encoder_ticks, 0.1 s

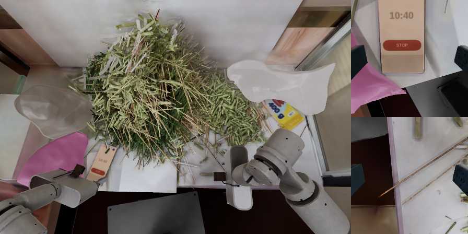R joints -67 58 62 -108 41 111 -43, 331 -355 89, 0 -1 -100, 98 -20 0, 94. L joints -99 -107 137 -94 11 96 -18, 423 133 75, 26 -14 -96, -46 -89 0, 94. Torso joints 283. Base. Camera 333 -197 776, 35 -3 -94, -16 -99 -3
1290,2704,2756,815,2519,3315,1557,94,921,829,3608,977,2170,3146,1841,94,283,0,0,2048

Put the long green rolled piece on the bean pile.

1291,2714,2751,829,2510,3307,1552,94,921,829,3608,977,2170,3146,1841,94,283,0,0,2048
